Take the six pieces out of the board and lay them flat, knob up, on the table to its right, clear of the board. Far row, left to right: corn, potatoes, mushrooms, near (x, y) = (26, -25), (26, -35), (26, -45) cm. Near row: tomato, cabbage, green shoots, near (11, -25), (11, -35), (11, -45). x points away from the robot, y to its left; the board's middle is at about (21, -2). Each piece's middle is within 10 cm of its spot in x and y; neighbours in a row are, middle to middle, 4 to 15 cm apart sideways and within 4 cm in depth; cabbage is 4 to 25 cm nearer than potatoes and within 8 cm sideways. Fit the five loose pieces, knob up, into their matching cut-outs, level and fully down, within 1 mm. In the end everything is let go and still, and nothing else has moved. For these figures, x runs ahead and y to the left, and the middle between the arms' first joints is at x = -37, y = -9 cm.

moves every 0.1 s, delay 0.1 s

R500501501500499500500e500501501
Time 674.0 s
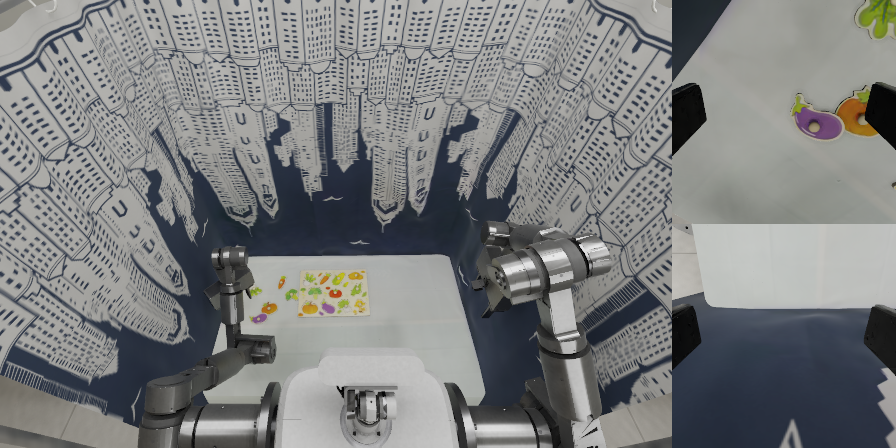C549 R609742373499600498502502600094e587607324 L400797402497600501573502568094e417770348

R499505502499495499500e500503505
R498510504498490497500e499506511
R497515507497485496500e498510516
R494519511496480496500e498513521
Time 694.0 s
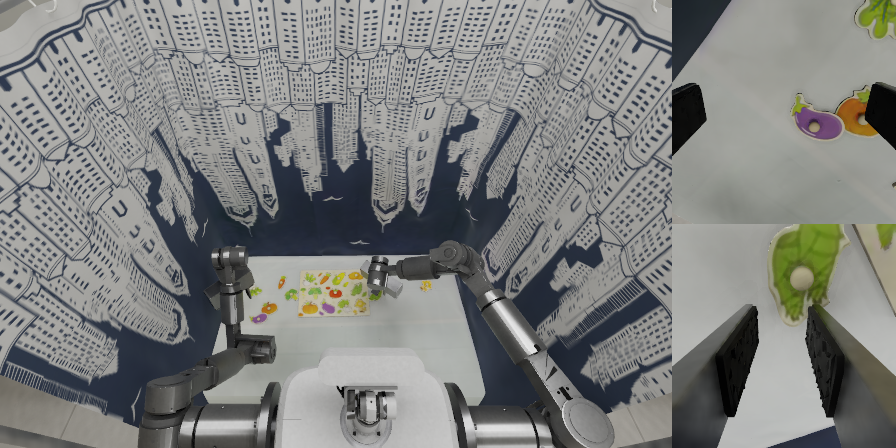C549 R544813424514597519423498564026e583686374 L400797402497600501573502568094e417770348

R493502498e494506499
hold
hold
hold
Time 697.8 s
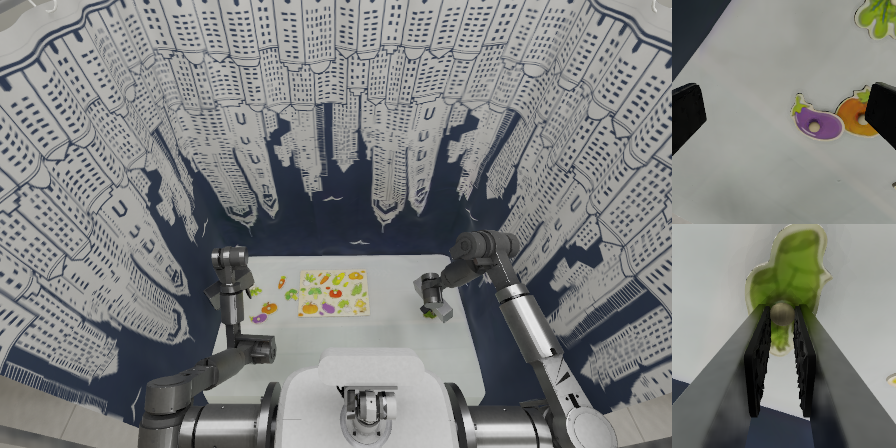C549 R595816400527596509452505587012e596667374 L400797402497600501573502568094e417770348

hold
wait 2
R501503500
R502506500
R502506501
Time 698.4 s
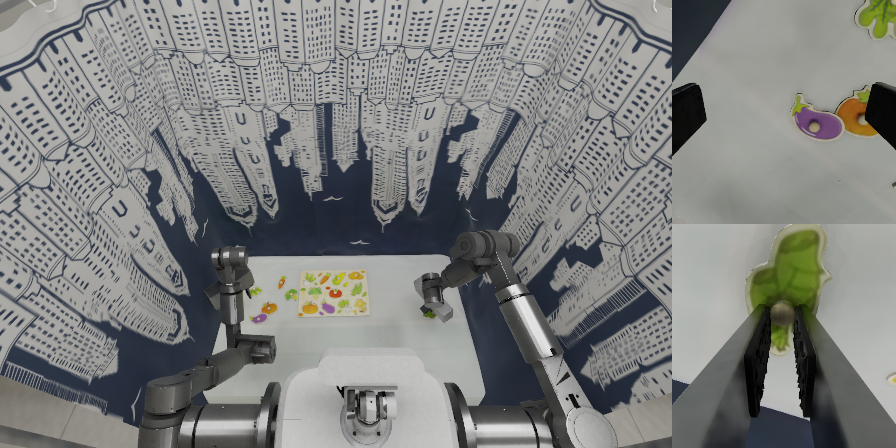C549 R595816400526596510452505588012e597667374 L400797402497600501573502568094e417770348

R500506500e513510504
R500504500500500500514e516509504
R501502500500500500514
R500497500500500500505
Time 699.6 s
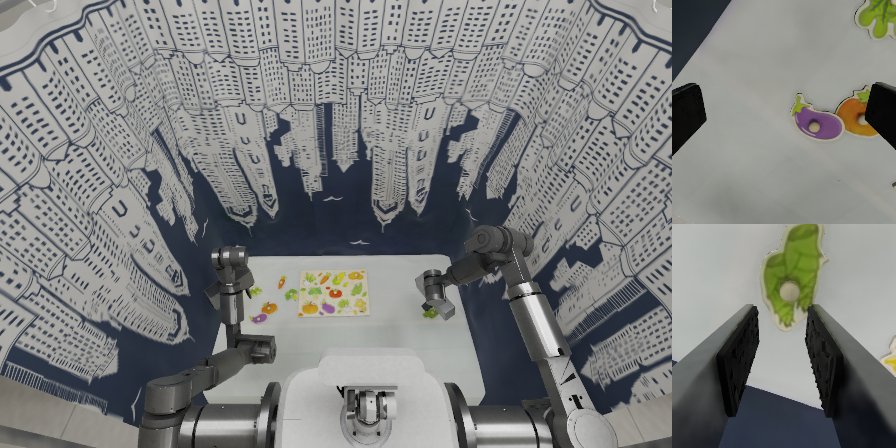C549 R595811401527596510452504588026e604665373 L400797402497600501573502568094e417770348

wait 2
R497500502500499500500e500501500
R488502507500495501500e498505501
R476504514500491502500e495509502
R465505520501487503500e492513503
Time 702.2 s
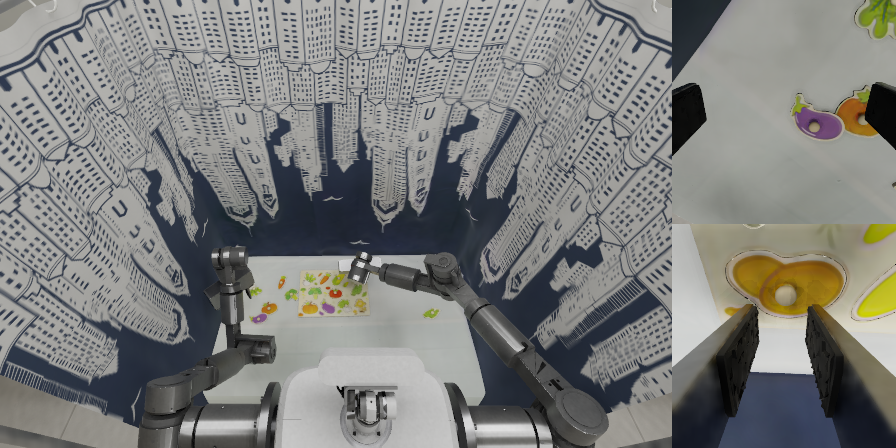C549 R518813448498592539400500493026e576710371 L400797402497600501573502568094e417770348

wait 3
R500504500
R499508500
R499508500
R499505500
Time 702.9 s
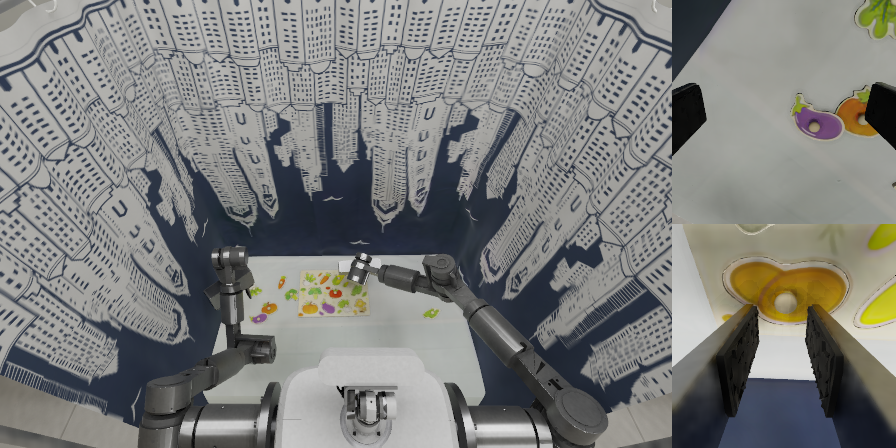C549 R518815448498592539400501493026e575712370 L400797402497600501573502568094e417770348

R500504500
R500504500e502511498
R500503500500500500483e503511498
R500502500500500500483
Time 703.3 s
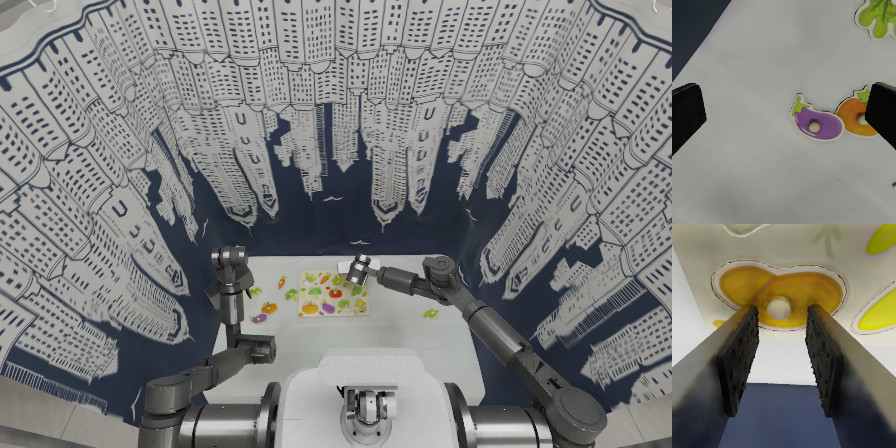C549 R517817448497592539400500493020e574715370 L400797402497600501573502568094e417770348

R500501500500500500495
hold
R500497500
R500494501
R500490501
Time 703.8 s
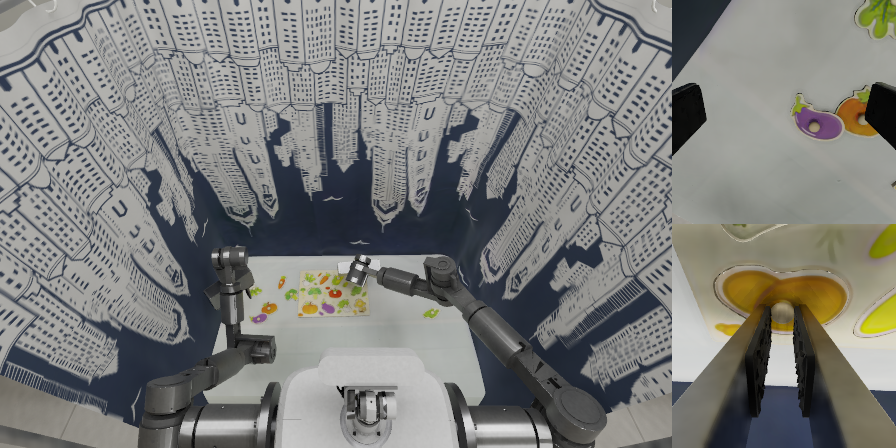C549 R517817448498592539400500493012e575715370 L400797402497600501573502568094e417770348

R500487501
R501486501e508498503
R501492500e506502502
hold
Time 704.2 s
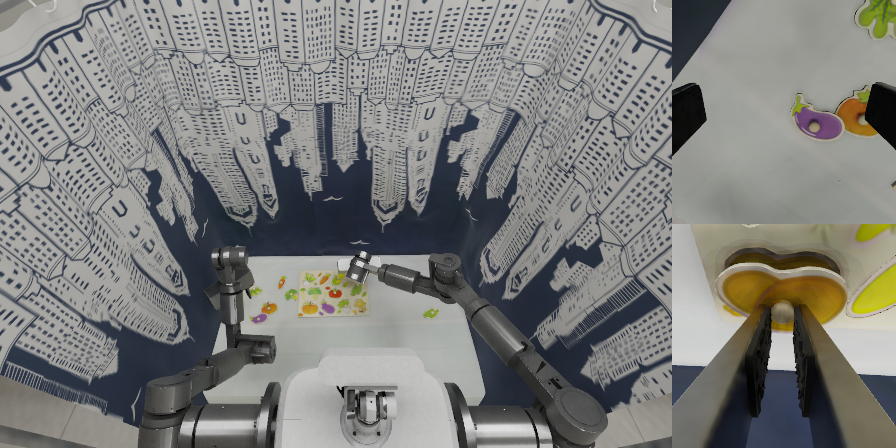C549 R517812448498592539400500493012e577713371 L400797402497600501573502568094e417770348

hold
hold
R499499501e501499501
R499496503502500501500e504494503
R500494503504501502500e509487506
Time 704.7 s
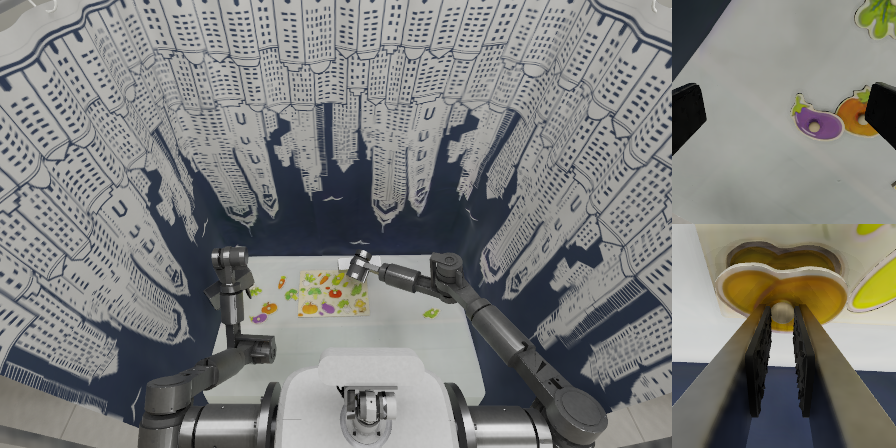C549 R517811448498592539400500493012e577713371 L400797402497600501573502568094e417770348

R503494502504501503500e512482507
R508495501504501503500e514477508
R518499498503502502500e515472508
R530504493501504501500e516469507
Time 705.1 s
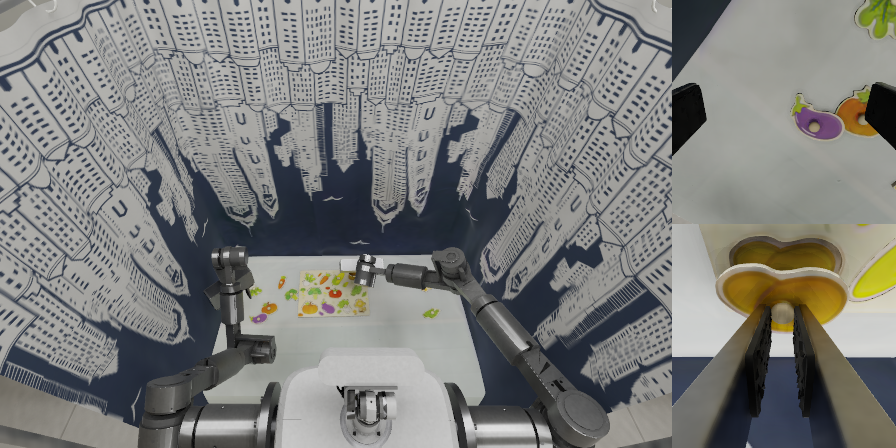C549 R518809448494589544400496495012e582706373 L400797402497600501573502568094e417770348

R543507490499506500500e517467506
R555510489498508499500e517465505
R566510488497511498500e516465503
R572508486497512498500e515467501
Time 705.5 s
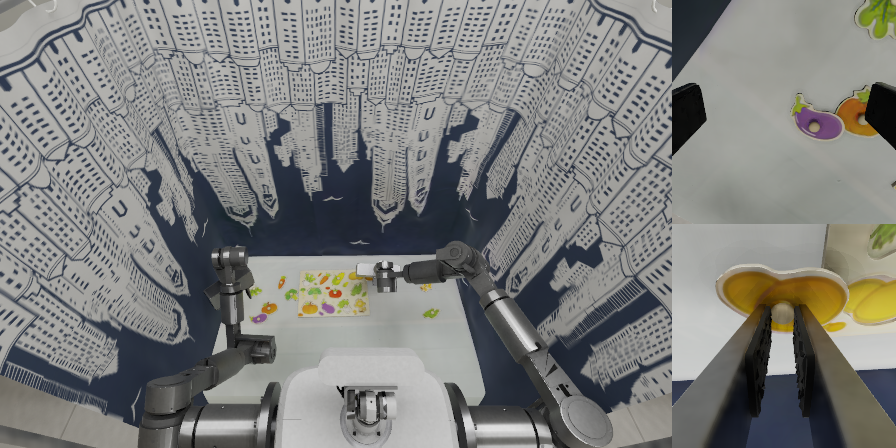C549 R539813443499590543400496507012e590691376 L400797402497600501573502568094e417770348

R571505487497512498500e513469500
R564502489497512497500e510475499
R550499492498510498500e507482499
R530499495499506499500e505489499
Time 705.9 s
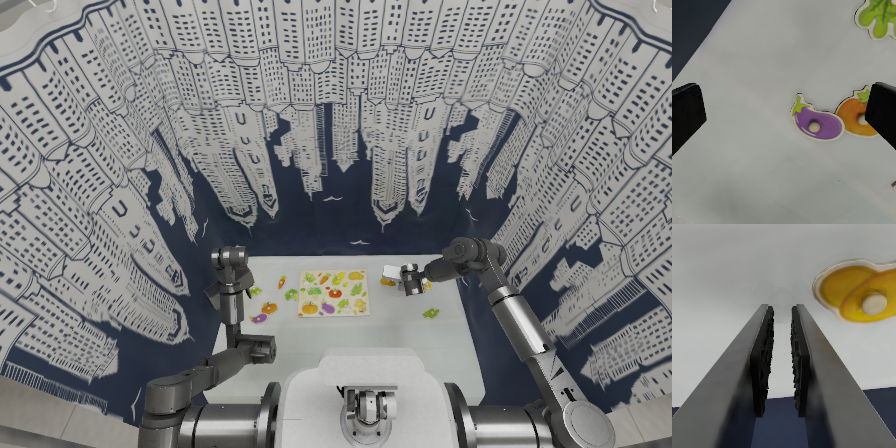C549 R568816437510592538403500525009e595679376 L400797402497600501573502568094e417770348

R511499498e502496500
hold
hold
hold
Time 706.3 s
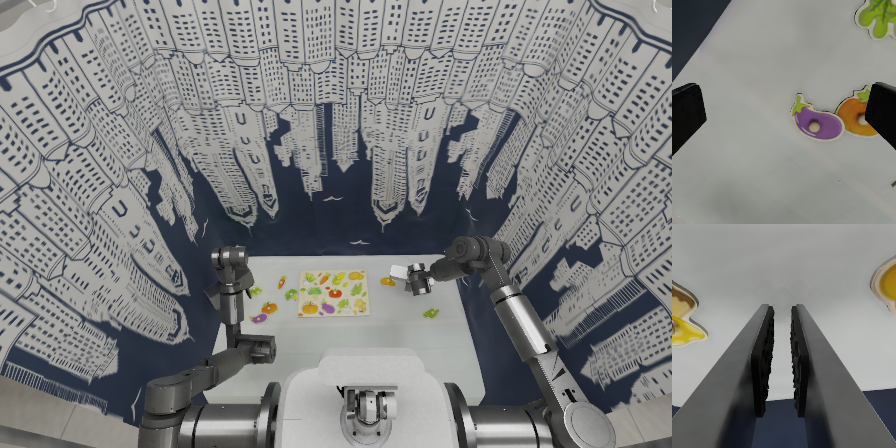C549 R574815436512592537404501529009e596677376 L400797402497600501573502568094e417770348

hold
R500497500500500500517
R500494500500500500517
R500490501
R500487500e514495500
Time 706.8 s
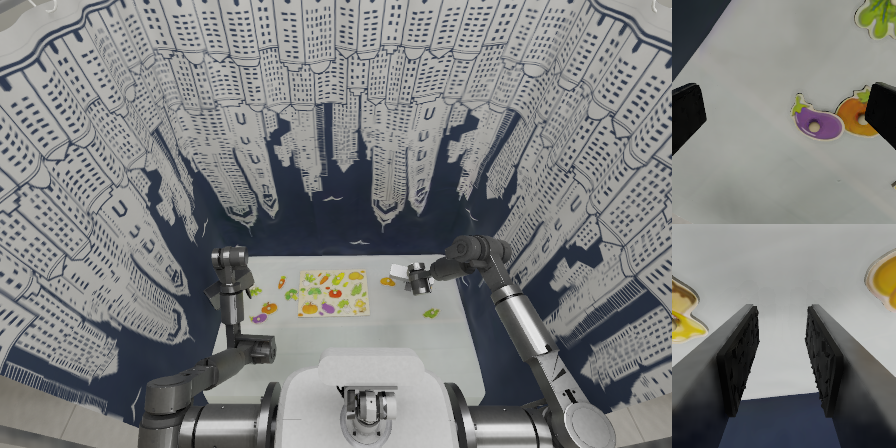C549 R573814436512592538404500529026e596676376 L400797402497600501573502568094e417770348

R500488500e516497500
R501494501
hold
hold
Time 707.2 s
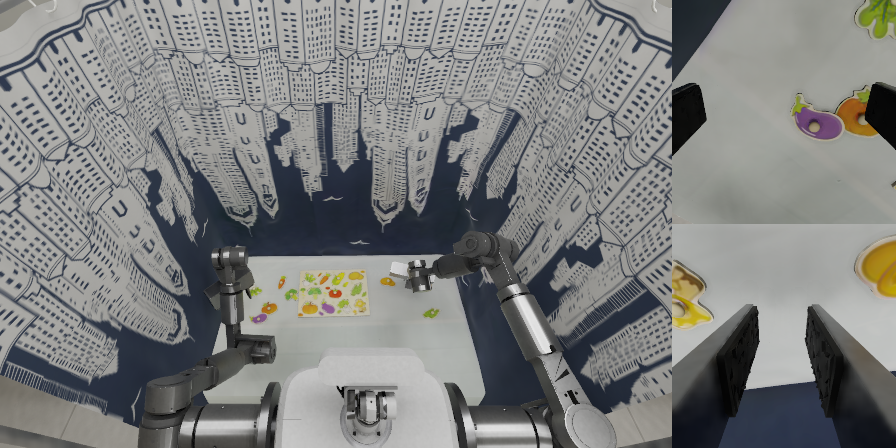C549 R573810436512592537404500529026e600674376 L400797402497600501573502568094e417770348

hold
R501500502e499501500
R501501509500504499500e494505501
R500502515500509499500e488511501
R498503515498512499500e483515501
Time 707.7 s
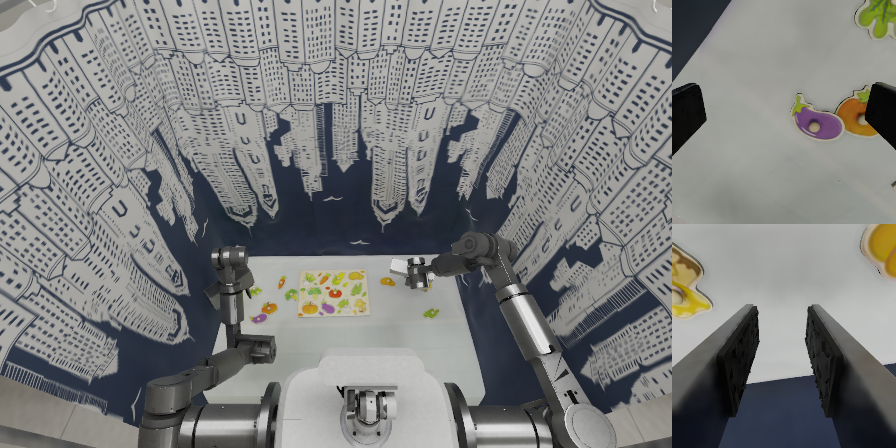C549 R574809439514592537406501533026e598675376 L400797402497600501573502568094e417770348

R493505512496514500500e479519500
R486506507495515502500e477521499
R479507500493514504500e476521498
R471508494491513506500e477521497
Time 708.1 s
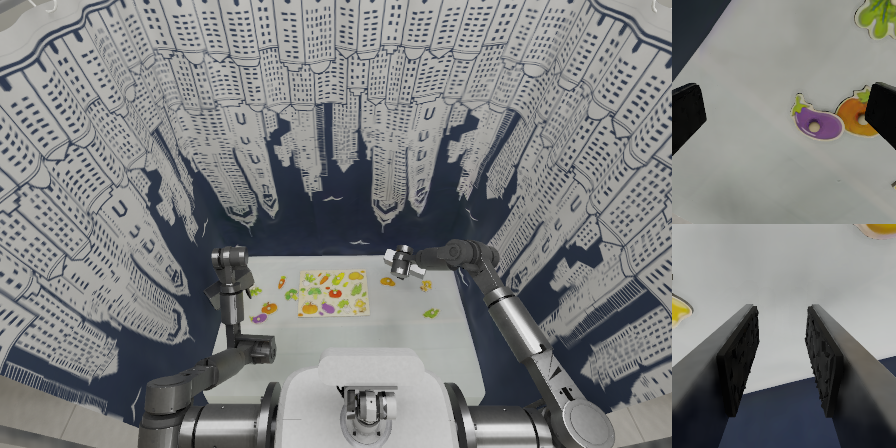C549 R570811444520594528415502552026e590683376 L400797402497600501573502568094e417770348

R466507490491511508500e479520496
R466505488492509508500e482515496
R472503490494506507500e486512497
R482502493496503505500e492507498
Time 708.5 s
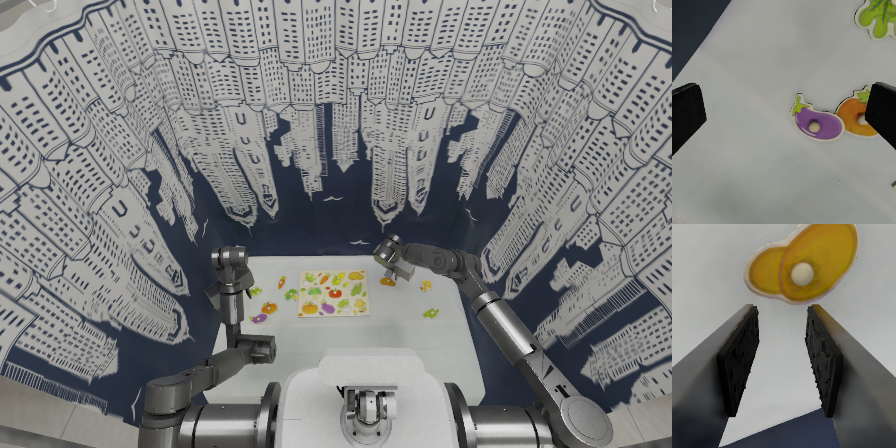C549 R557813440512598514423500564026e581690375 L400797402497600501573502568094e417770348

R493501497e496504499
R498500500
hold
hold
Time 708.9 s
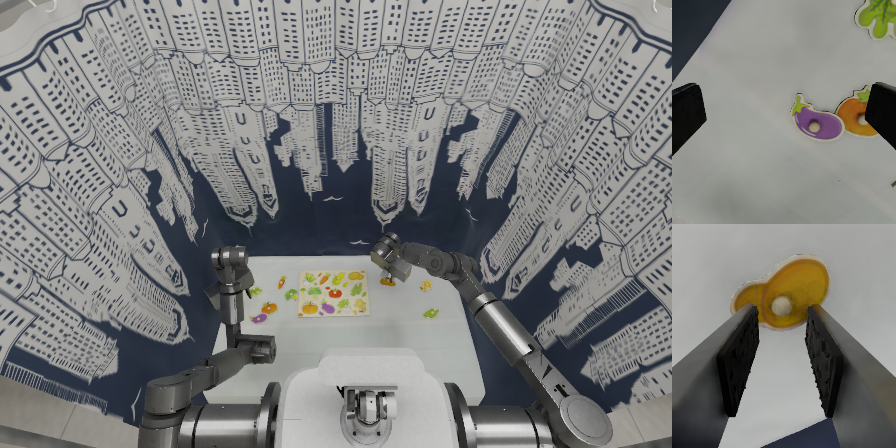C549 R553813439509599511425499566026e580692374 L400797402497600501573502568094e417770348

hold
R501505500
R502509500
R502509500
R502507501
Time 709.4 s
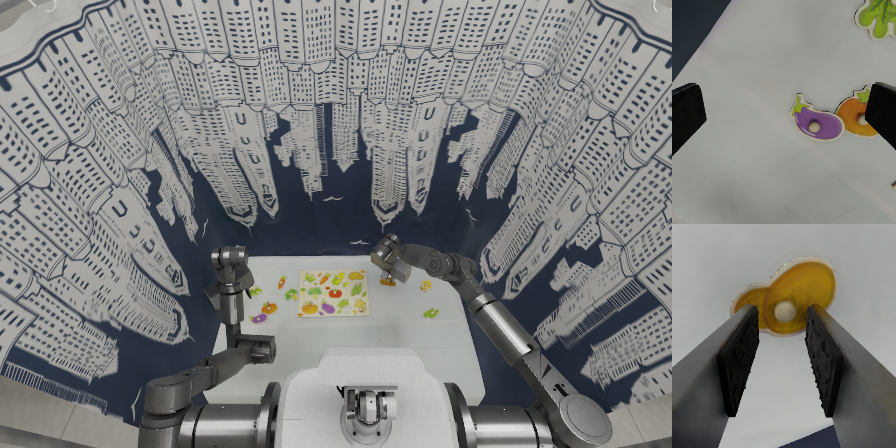C549 R553815439509599511425500566026e580693374 L400797402497600501573502568094e417770348

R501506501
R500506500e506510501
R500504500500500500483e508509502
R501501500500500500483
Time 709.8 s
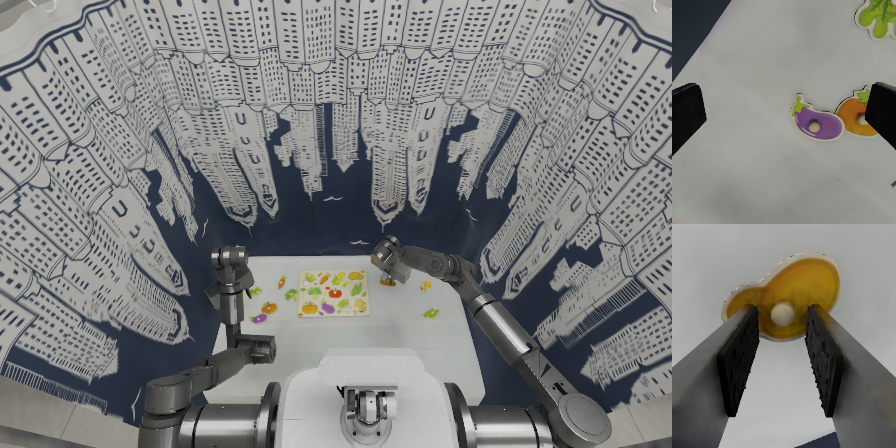C549 R554818440509599511424500565019e581697374 L400797402497600501573502568094e417770348

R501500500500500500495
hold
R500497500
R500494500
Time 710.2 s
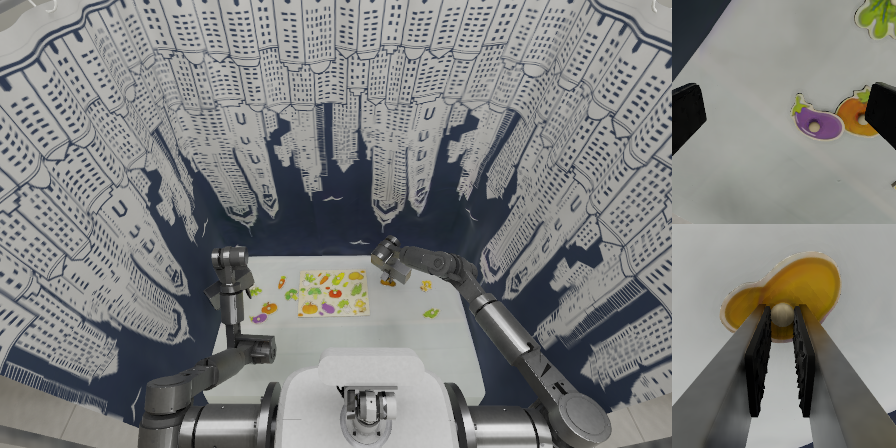C549 R554818439509599511424500565012e582697375 L400797402497600501573502568094e417770348

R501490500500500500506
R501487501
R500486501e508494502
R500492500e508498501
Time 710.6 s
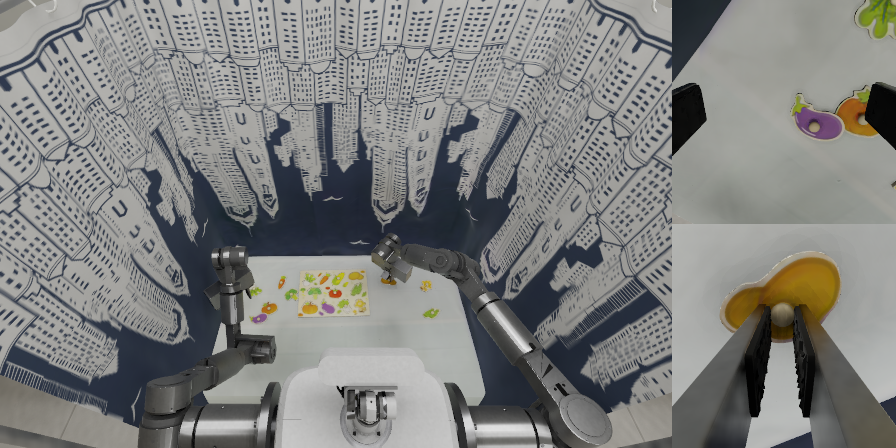C549 R554814439509599511424500565012e583694375 L400797402497600501573502568094e417770348

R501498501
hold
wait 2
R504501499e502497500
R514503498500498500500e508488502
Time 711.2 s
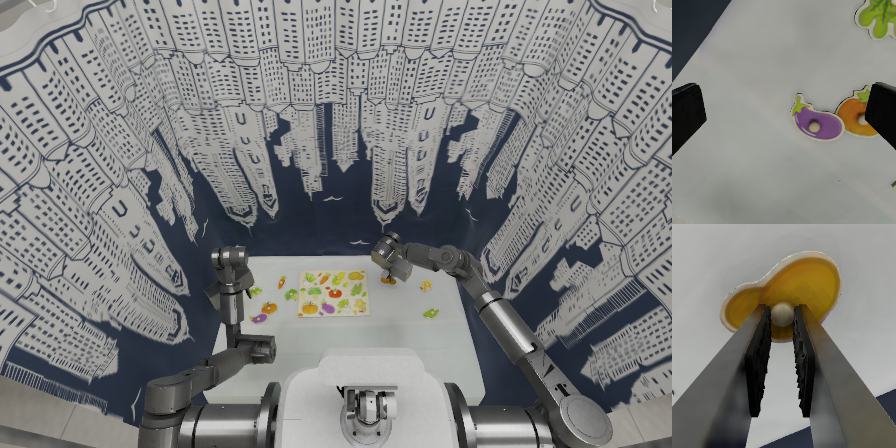C549 R554813439509599511424500565012e585693375 L400797402497600501573502568094e417770348

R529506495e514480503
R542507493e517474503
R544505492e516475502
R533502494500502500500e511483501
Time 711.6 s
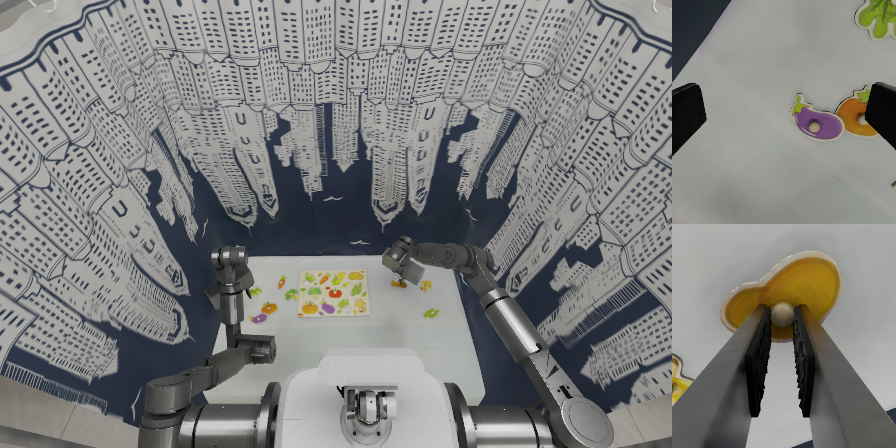C549 R567816436508599511423500564012e589686376 L400797402497600501573502568094e417770348

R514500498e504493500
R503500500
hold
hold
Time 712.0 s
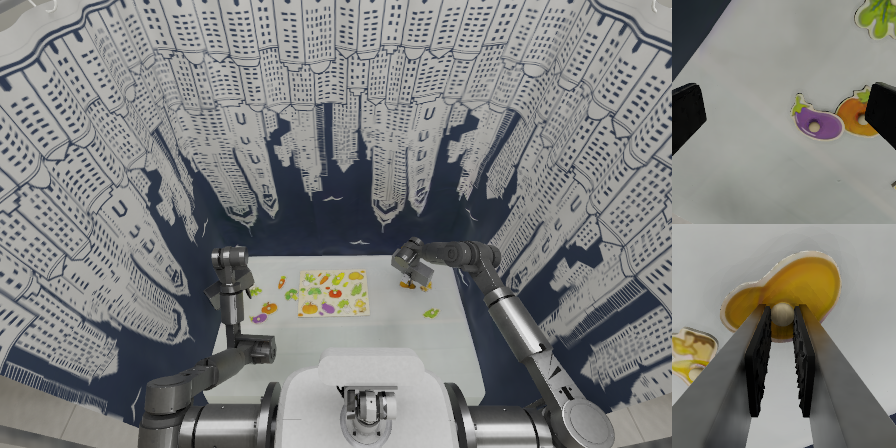C549 R574816435509599511424500565012e592682376 L400797402497600501573502568094e417770348

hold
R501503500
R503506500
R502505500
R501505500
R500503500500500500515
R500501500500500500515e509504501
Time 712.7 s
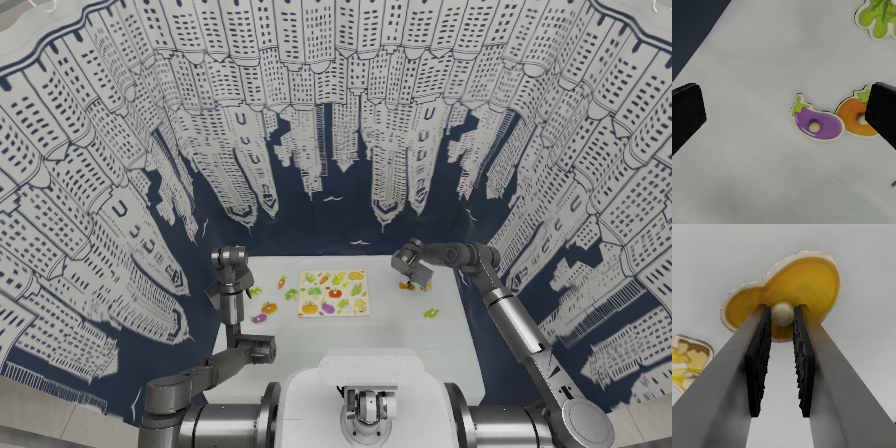C549 R574818435509599510424500565017e592684377 L400797402497600501573502568094e417770348

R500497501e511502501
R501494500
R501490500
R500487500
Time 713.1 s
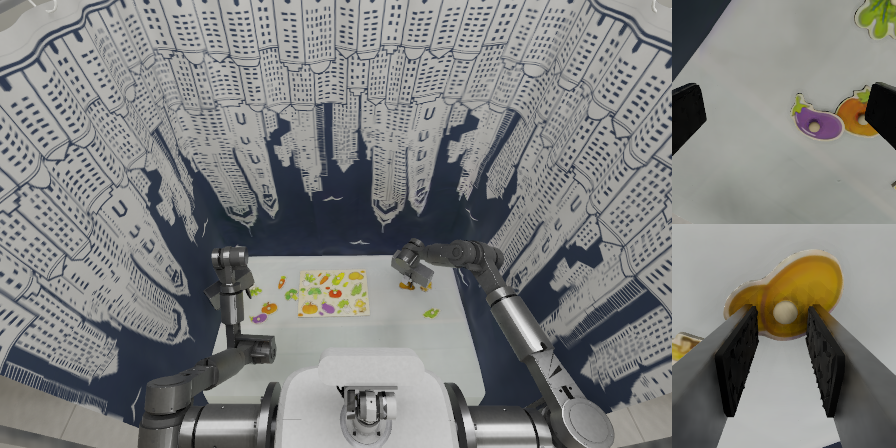C549 R574817435509599511424500565026e595684377 L400797402497600501573502568094e417770348

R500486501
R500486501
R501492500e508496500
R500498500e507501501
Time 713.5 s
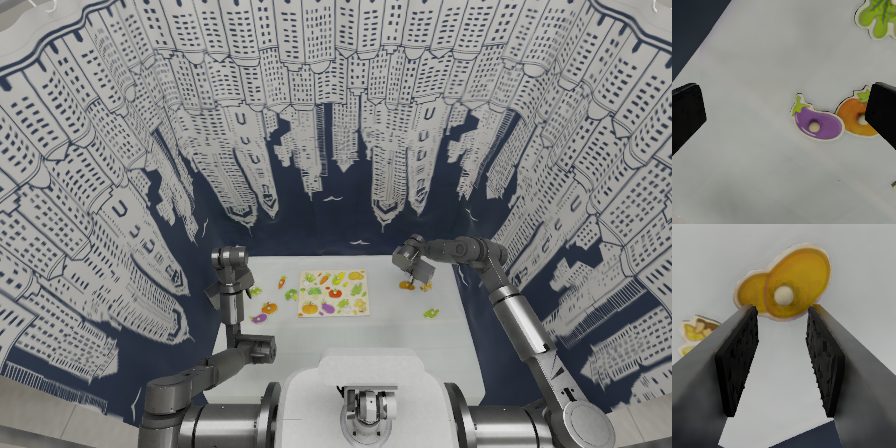C549 R574812435509599511424500565026e596680376 L400797402497600501573502568094e417770348

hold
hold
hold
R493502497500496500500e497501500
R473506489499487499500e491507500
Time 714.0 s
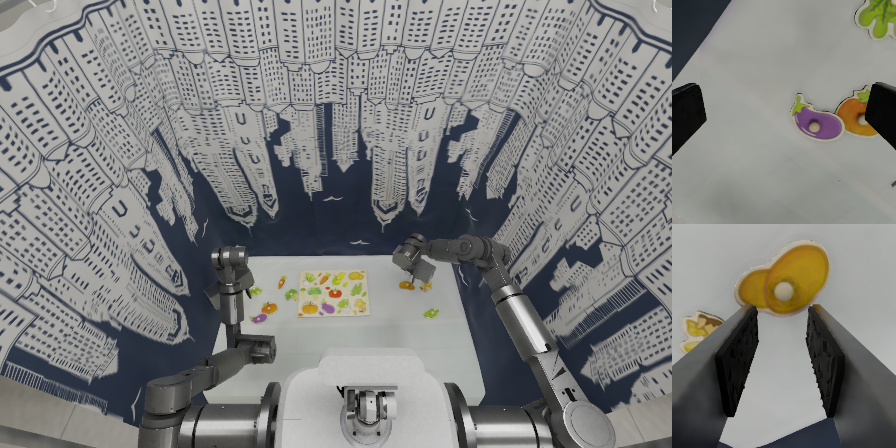C549 R574811435509599511424500564026e596680376 L400797402497600501573502568094e417770348

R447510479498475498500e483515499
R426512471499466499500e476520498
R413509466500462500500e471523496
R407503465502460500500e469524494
